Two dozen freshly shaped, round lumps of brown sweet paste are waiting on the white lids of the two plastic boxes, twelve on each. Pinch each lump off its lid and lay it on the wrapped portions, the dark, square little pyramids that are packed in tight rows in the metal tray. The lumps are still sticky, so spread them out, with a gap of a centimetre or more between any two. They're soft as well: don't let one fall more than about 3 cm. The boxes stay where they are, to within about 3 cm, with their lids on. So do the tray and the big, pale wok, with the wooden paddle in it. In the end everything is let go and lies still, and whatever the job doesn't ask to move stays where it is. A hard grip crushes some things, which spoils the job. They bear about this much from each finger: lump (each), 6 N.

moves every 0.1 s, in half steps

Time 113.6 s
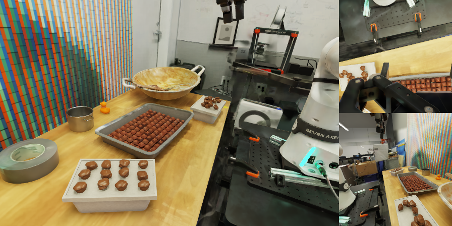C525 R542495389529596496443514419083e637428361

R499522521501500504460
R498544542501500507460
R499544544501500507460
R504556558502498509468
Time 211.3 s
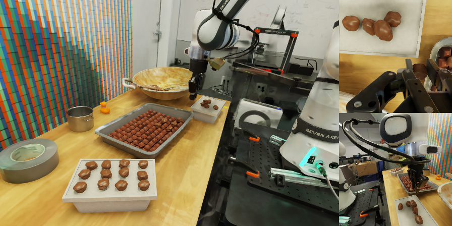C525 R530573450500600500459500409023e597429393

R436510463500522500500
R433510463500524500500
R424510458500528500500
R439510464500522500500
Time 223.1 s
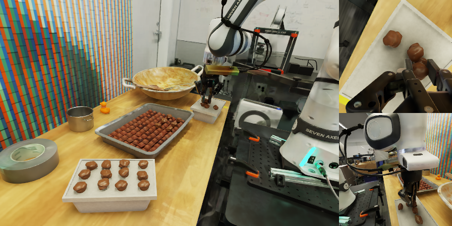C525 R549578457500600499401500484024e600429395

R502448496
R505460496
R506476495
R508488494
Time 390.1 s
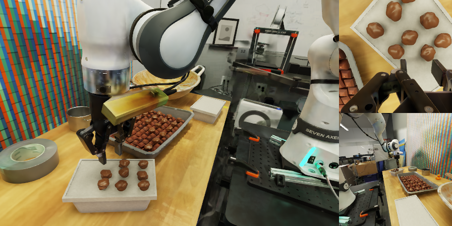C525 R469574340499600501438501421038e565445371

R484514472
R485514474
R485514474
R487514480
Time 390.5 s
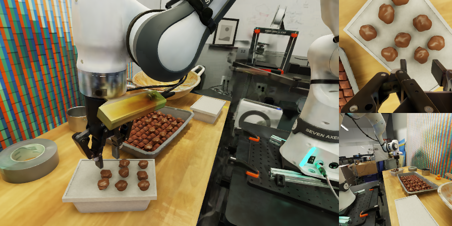C525 R468575337499600501438501421038e563446370

R488512484
R490510490
R491508492
R491508492
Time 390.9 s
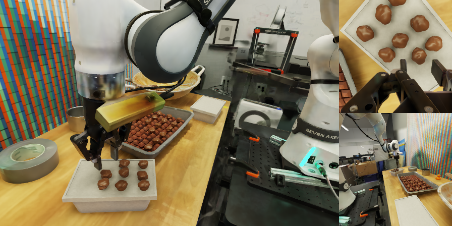C525 R467575336499600501438501421038e563447370

R492508493
R494508492
R497508492
R498504494
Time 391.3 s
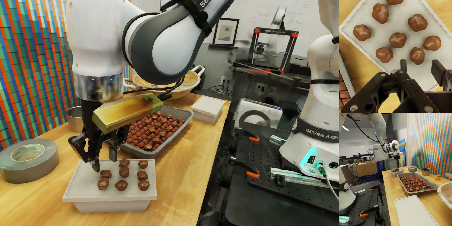C525 R466576336500600501438500421038e562448370

R499500496
hold
hold
hold
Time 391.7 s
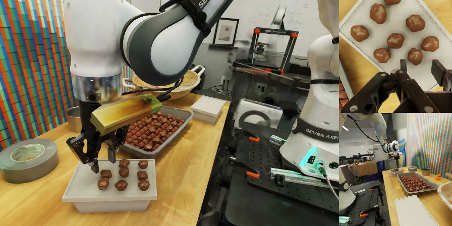C525 R466576335500600500438500421038e561449370

hold
R504498502
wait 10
R494514502498500501500
R486528501498500504500
R484540499
R483550498
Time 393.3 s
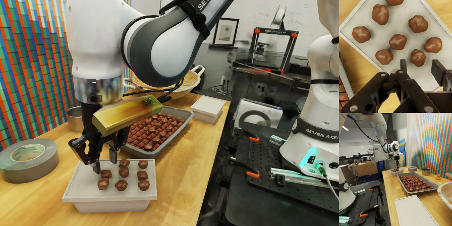C525 R467578336501600500438501422038e561449370

R488546497498500504500
R495536496500500503500
R492524499500500503482
R489516499501500504482
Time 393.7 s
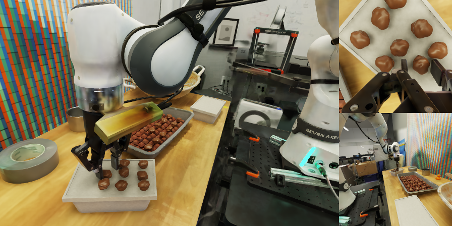C525 R468581335502600500438501422031e559450370

R486514498501500504485
R486514498501500504493
R486514498
R486514498
R486512498
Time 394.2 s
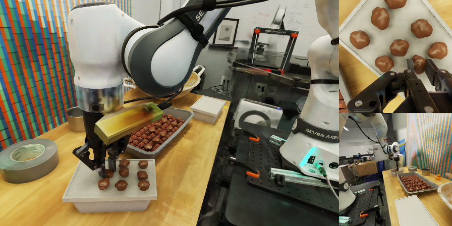C525 R468582335502600500438501422020e559451370

R486512498
R489510499
R489508499
R490504497
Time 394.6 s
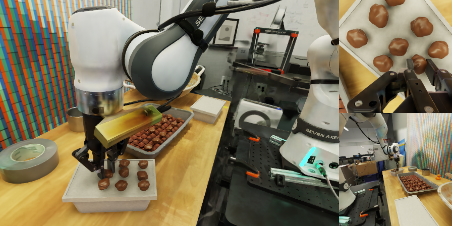C525 R467583335501600500438501421020e559451370

R493488498
R495472496
R495452496
R500436497
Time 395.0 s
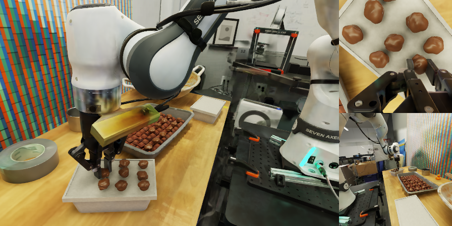C525 R464581335499600500438499422020e559451369

R507442499
R518450501
R525462503499498493500
R530470502501498492500
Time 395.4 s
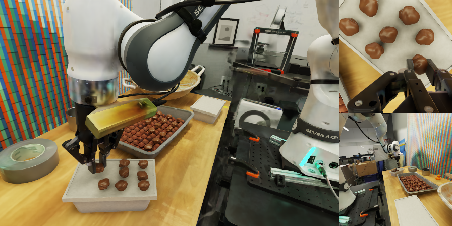C525 R462578335496600500438498422020e560450369

R531474504501500492500
R531474504501500492500
R528476504499500493500
R522480503
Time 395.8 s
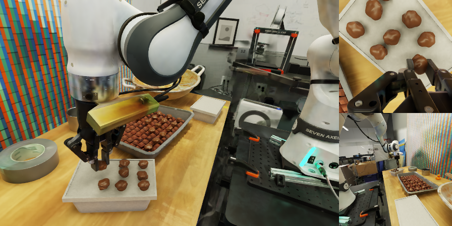C525 R464575335499600501438500422020e561449369

R517490502
R511498504
R505504504
R501506502
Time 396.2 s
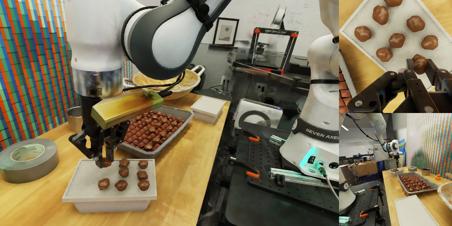C525 R467574335500600500438501422020e563447370

R496506498
R495502496
R492502496
R492502496
R492502496
R492502496
R492502496
R492502496
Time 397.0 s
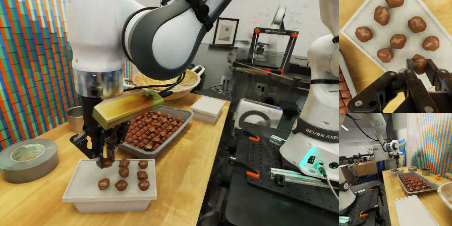C525 R467574335501600500438500421020e563447370

R493502498
R493502498
R494502499
R496504498
R497504500
R497504500
R497504500
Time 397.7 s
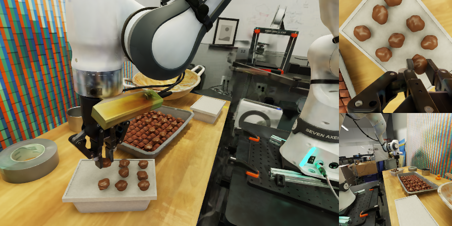C525 R466574335500600500438500422020e562447370

R497504500
hold
hold
hold
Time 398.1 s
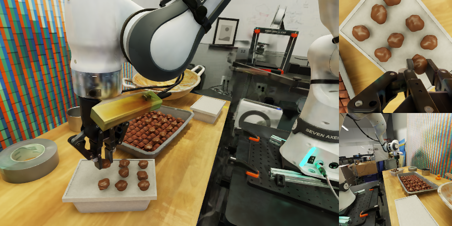C525 R466575335500600500438500422020e562448370

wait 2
R509500528
R517500558500504500500
R518500559
R527500578
R536496586500504500500
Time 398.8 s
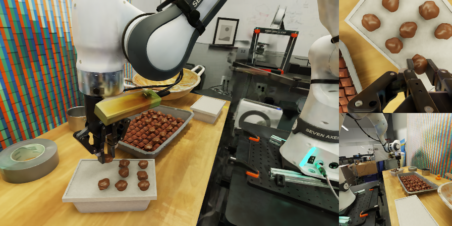C525 R466577343500600499436499423020e562448373

R545492594503506500500
R550488600503506500500
R554486602
R554484600501506502500
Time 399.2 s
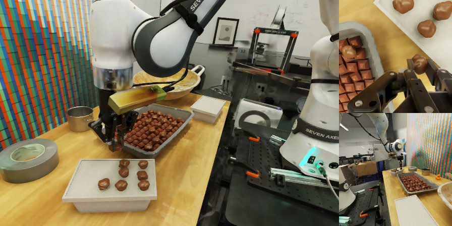C525 R469578357501600500434500425020e564445377

R554484600
R556486598500506500500
R555486597
R555486597501504502500
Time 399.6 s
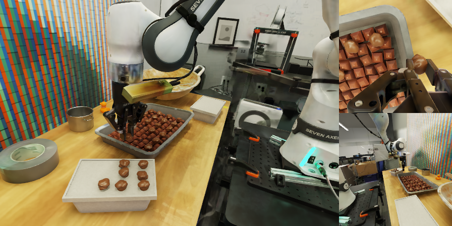C525 R473578372501600499432500427020e568443381

R552488596501504502500
R552488594501506502500
R553498591
R550508588501506502500
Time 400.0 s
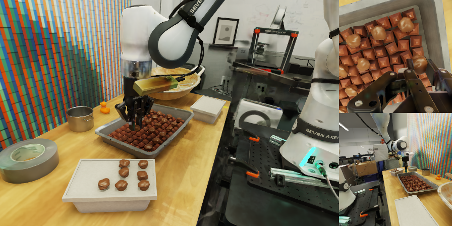C525 R477579386500600499430500429020e570441385

R548516582
R540510555
R527520532
R515528513
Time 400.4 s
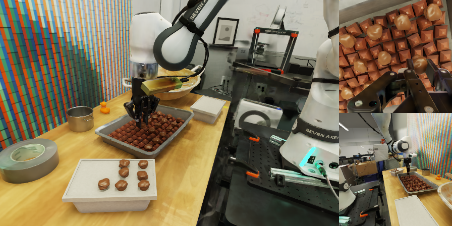C525 R481582395500600500428500430020e571441388

R506536505500500503500
R505540506
R505532506
R508528507
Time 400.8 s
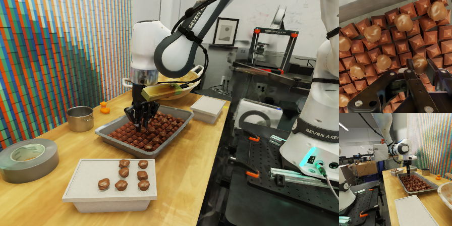C525 R481587396499600499428498431020e569443389

R506522505
R505518504
R505518504
R510512500
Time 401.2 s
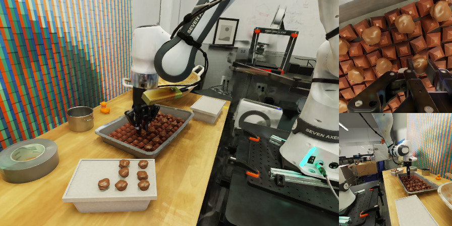C525 R481590396499600498428498431020e567445389

R514508499503498498500
R516504498
R514500499
R514500502
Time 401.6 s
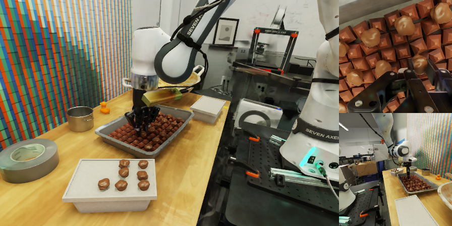C525 R482590395499600498428498431020e567445389

R514500502
R514500502
R514500502
R512498503
R510496503
R507494502
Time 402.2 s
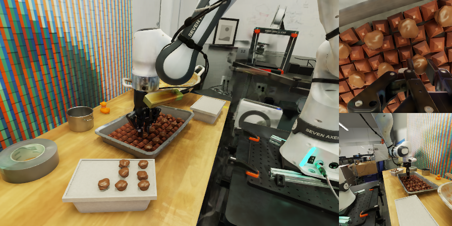C525 R483591395500600499429499430020e567445389

R504494502
R503492500
R503492500
R502492499
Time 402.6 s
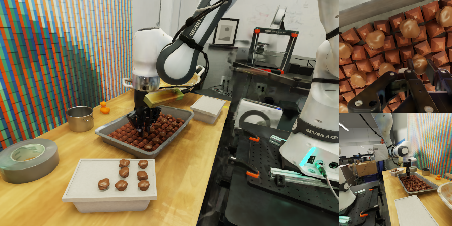C525 R483591396500600500429500430020e567445389

R502496499
hold
hold
hold
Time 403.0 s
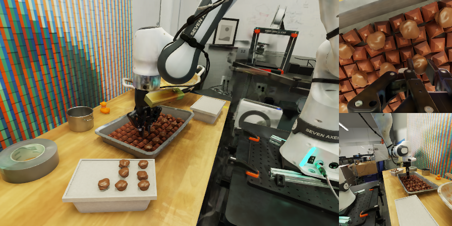C525 R483590395500600500428500430020e567444389

hold
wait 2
R498502501500500500516
R498502501500500500516
R498502501500500500513
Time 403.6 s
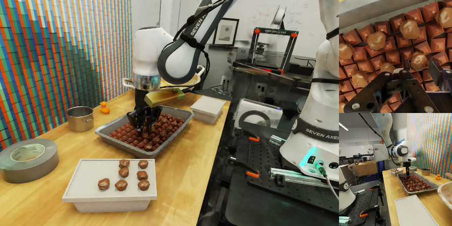C525 R484590396500600500428500430033e568444389

R497502500500500500505
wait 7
R498470501
R498440501499504498500
R496410475
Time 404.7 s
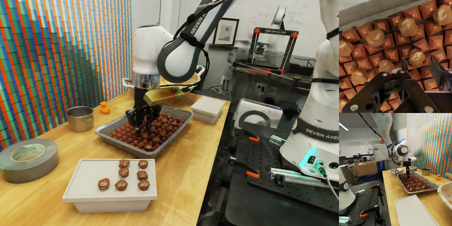C525 R482588396499600501428499431035e569443388

R501388449499508498500
R505404418498508497505
R509430397496508495505
R513460393495508494500
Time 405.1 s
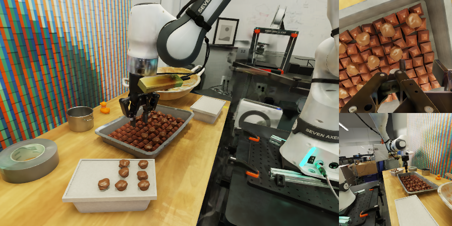C525 R479576386497600502426499432040e574438384

R516480394495508494500
R514490398495508494500
R514490403497508492500
R512488405497506492500
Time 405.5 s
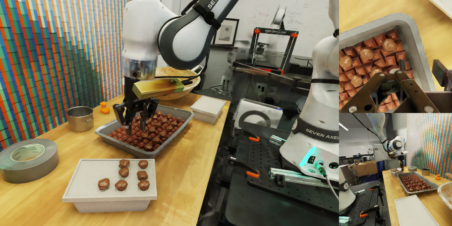C525 R479575371497600501424498435040e574438379

R506486404497506492500
R502486408497506492500
R500488406498506494500
R498492406499506493500
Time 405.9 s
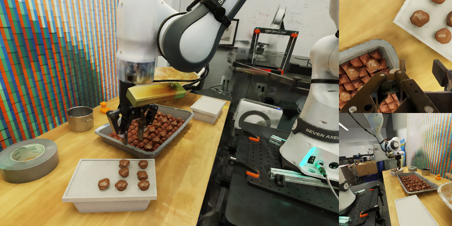C525 R479573359497600500423498436040e574438376

R497498411499506493500
R497502434499504493500
R495508448499504493500
R497514460499504493500
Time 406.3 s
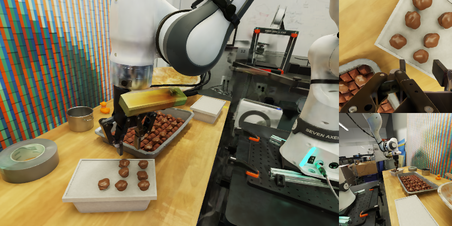C525 R478573346497600500421497438040e573439372

R496516462499504493500
R497514464499502493500
R497512467499502493500
R498510471499500493500
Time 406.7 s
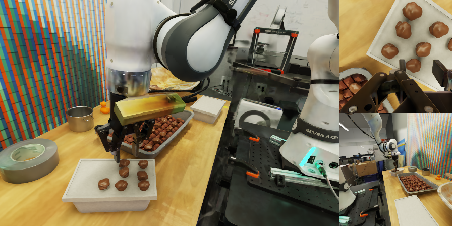C525 R478575341497600499420497439040e571440371

R499508476501500494500
R498508478502500493500
R500508477502502493500
R500508480499502493500
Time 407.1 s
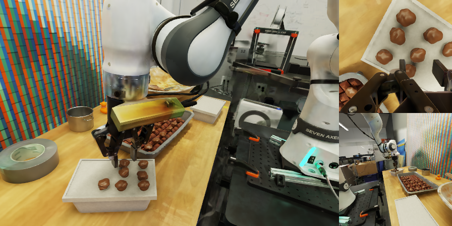C525 R477575338497600500420498440040e570441370

R502506486499502493500
R502504493499500493500
R502502496499500493500
R502502496501500494500
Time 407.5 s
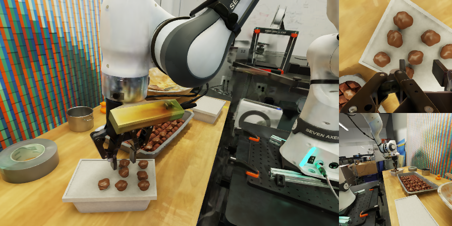C525 R477576337497600500420498440040e569442369

R502502496501500494500
R502502496
R502502496
hold
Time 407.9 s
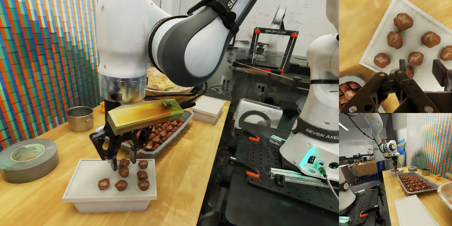C525 R477576337499600500420500440040e569442369

hold
hold
hold
hold
hold
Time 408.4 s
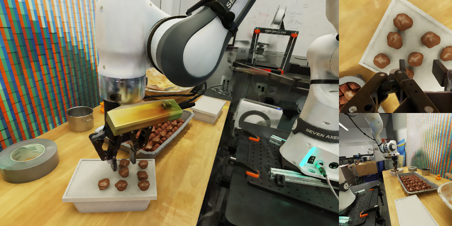C525 R477576337500600500420500440040e568443369

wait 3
R494514499
R486528501500500503500
R486540501
R483548501
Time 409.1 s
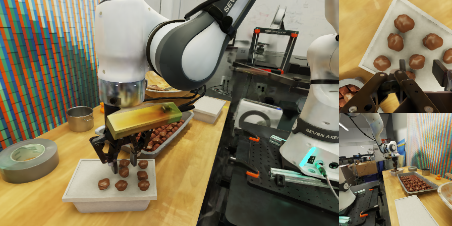C525 R478578337501600500420501440040e567443369

R490540500
R496526501500500503500
R496514501500500503481
R491504502501500504481
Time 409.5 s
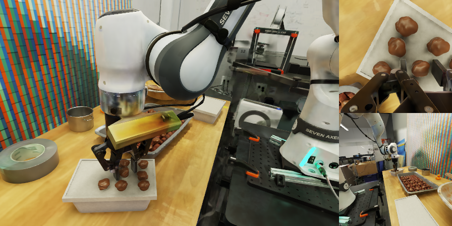C525 R478583336502600500420501440034e565445369

R491500502501500504484
R491500502501500504492
R491502502
R491502502
R491502502
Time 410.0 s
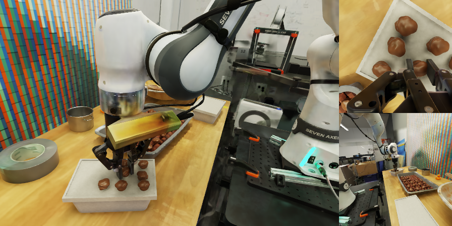C525 R478583337502600500420501440021e565445369

R493502501
R496502501
hold
hold
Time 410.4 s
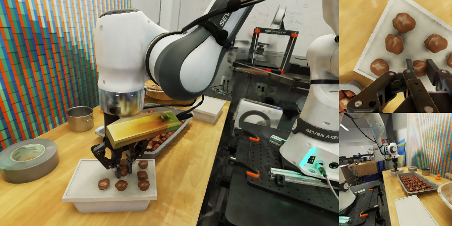C525 R477583337500600500420500440021e565445369

R502488499
R503474500
R501454502
R503434500
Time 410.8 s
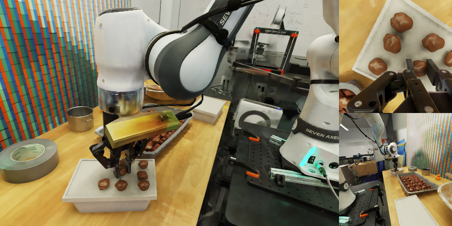C525 R476581336499600500420499440021e565445369

R507440502
R514452502
R520468502499500493500
R523478500499500493500
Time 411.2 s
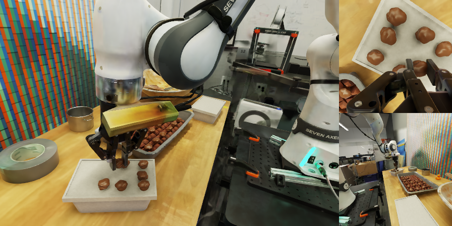C525 R474577337497600501420498440021e567443369

R523484500499500493500
R519484498498500494500
R514486499
R510490503
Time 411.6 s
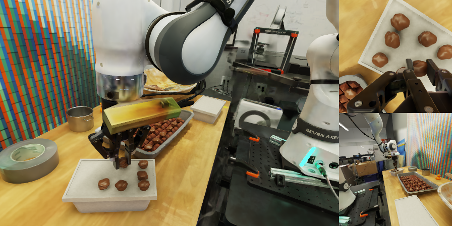C525 R477575336500600501419500441021e568442369

R506496505
R504502505
R502504503
R500504500
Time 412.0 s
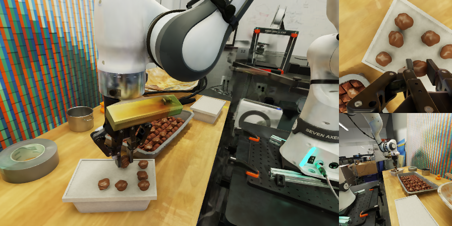C525 R478574337501600500420501440021e569442369

R498502497
R495502496
R495500496
R496502498
R496502498
R496502498
R496502498
R496502498
R496502498
R496502498
R496502498
